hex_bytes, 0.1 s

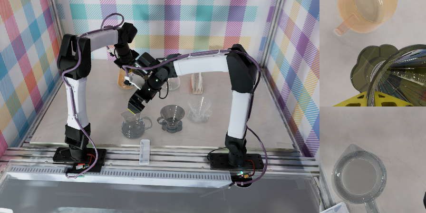R -89 681 863, -50 83 25, 40 -4 92, 93. L -138 675 1105, 13 90 41, 68 -38 62, 4. Camera 843, 0 63 77, 100 0 0

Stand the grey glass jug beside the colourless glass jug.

7FF80580080080080001282A81B7FC8128297ABFFF
